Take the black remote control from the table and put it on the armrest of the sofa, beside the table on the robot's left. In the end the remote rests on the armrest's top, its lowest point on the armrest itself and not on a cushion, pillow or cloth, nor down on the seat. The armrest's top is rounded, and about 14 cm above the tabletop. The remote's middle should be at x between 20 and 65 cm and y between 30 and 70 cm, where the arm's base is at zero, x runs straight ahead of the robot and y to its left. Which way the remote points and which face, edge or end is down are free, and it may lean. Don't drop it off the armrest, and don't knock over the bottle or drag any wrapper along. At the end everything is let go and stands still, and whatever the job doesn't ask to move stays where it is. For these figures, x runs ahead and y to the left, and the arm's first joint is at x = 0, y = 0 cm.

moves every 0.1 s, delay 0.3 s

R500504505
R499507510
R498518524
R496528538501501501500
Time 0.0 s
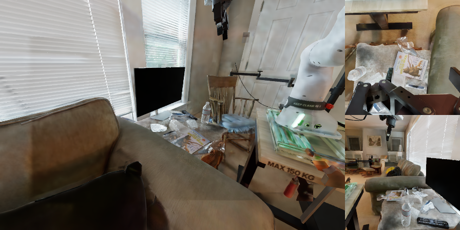C525 R557478400518597481441495419089e658407377

R494542556502502501500
R493551567503504502500
R492557573504506502500
R492560574504507503500
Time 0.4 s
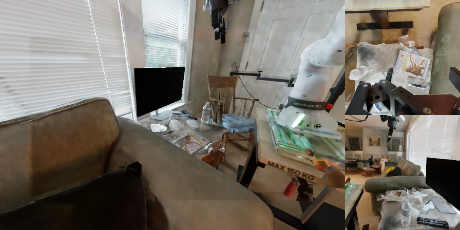C525 R556483406517597481440495420089e656407379

R492561573505508503500
R492561573506509503500
R492561572507510503500
R492561571508511504500
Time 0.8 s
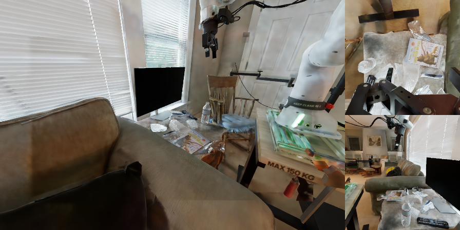C525 R554499427514598483434496425089e649408385

R492562571508512504500
R492563570508513504500
R492565569508513503500
R491566568507513503500
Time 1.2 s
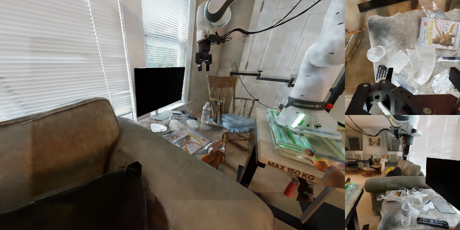C525 R552518449508599488426497433089e639410394

R489568568507512502500
R488569569506511502500
R487571568505509501500
R487574567505508501500
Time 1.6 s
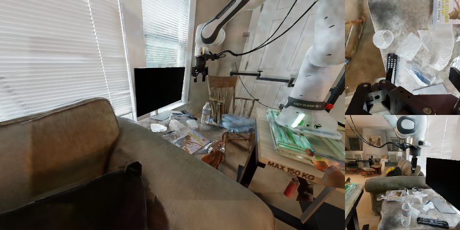C525 R551538468502600494418498442089e630416404

R486577563504506501500
R486580561503504501500
R486583554
R486585550
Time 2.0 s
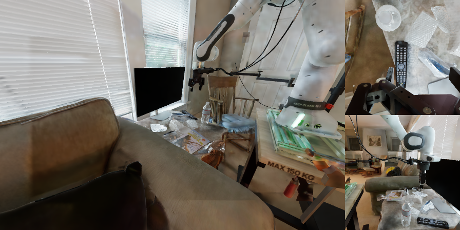C525 R550559486500600498414499449089e619428417

R486579540
R486572532
R487553522
R487537516
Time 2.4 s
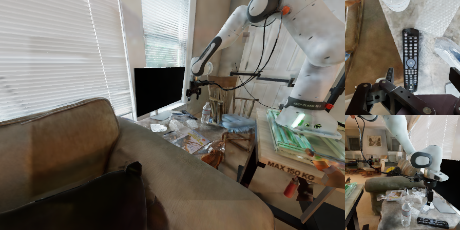C525 R549584499501600500412501453089e610445429

R488519512
R489506509
R491500507
R493498506
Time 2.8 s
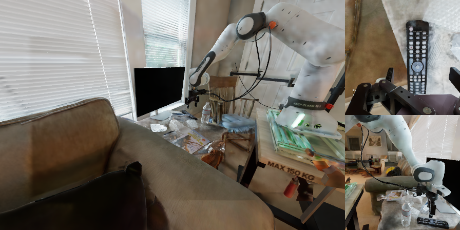C525 R548601504502600500412502452089e605459435

R494499504
R495499503
R496500503
R498501502
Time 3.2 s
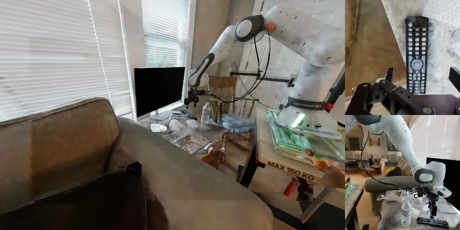C525 R547602505501600501412501452089e605461436

R499501501
hold
hold
hold
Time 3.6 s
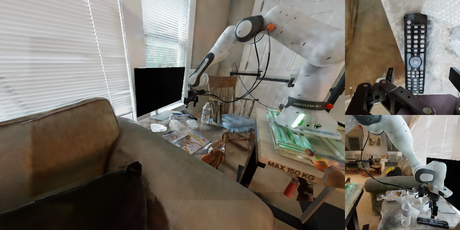C525 R546601506500600500412500452089e605462436

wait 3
R498500504500500500493
R496500507500500500493
R494510511500499500495
R493521513
R495535510499498499500
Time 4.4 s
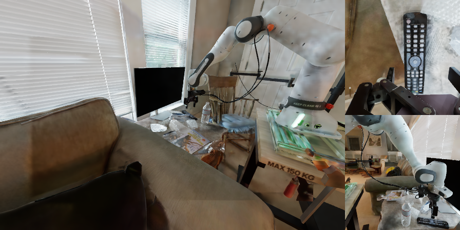C525 R545602506499600500412500452084e605463437

R497546506
R498550503
R498548503
R497537504
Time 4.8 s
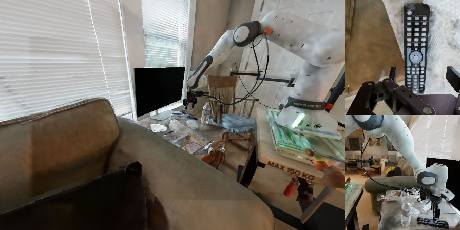C525 R544607509499600501413499451082e604468438

R496526505
R495514506500499500460
R495507505500499501460
R496501504500500500460
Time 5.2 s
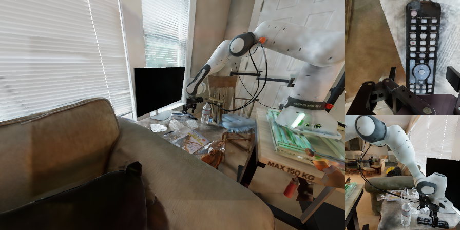C525 R544620509500600499413500450082e603479440

R498499502500500500460
R500498500500500500460
R501498499500500500460
R502497498500500500460
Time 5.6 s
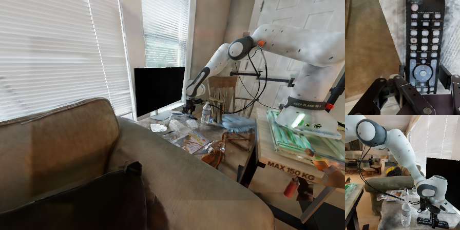C525 R543623510499600500413499450053e603483440

R503496497500500500460
R500492502
R498489506
R497470507
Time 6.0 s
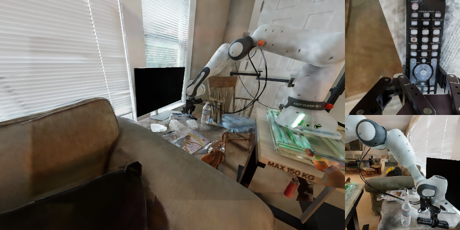C525 R543623510499600500413499450048e603483440

R496453507
R498438497
R500428486498499498490
R504437478497499497490
R507450472497499496490
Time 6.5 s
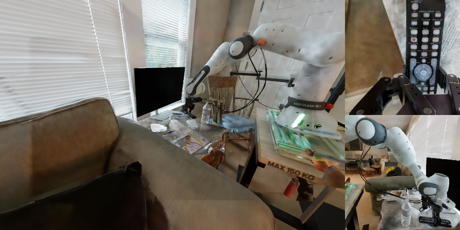C525 R541617513498600502413499450048e603480440

R510469475497500496490
R512483479498500496490
R512490484498501497490
R511492488499501497490
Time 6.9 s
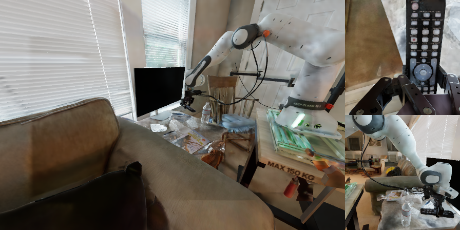C525 R538602512497600501414498450048e604469439

R509491490
R508490492
R506490494
R505492496
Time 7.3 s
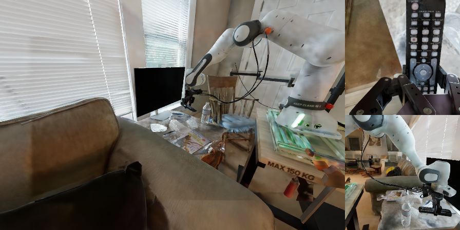C525 R539601509498600500414498449048e604466437

R504496498
R503499499
R502502500
R501503501
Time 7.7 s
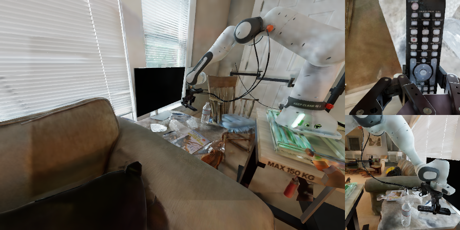C525 R540598508499600500414499449048e604463437

R500502502
R499502502
R499502502
R499502502
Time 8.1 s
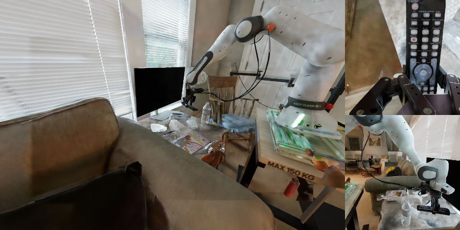C525 R541598507500600500413499450048e604462436

R499501502
R498501502
R498501502
R497497498
R496492493
R494480478
R492469464
R490459441
R489453424
R490454410500498500490
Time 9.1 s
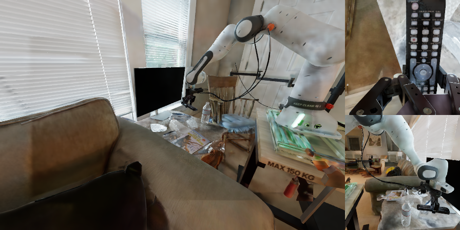C525 R540597505500600500413500450048e604460434

R492458404501497501490
R493465403501495501490
R495471403501494502490
R494476404501493502490
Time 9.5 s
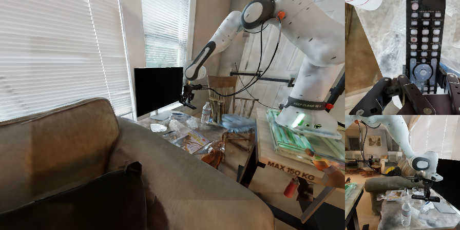C525 R533586485501600499414500449048e603448425

R493479405502493503490
R491481406502492503490
R490483406502491504490
R489484407501490504490
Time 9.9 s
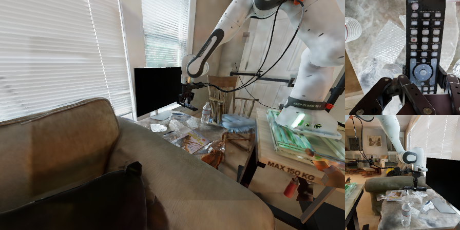C525 R528579456502600499417501444048e603437411

R488486408501490504490
R487488409501490503490
R486489410501490503490
R485491410501491503490
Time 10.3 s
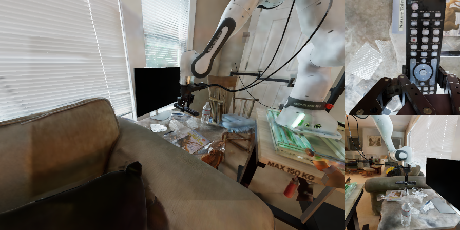C525 R523576427501600500423501436048e604431400

R484493410501491504490
R484495410500492503490
R482497411500493503490
R479499411500495503490
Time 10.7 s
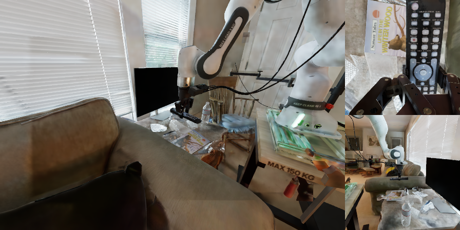C525 R518574399501600501430501428048e603429389

R476503411500496502490
R475510411
R474515411
R475522418
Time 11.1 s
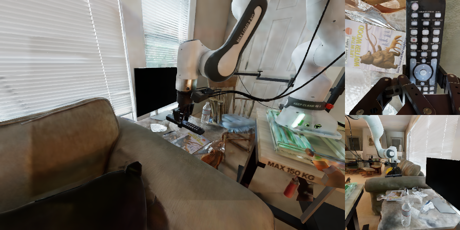C525 R514572370498600502435500424048e602430379

R475527424
R479532447
R483534465
R487531484
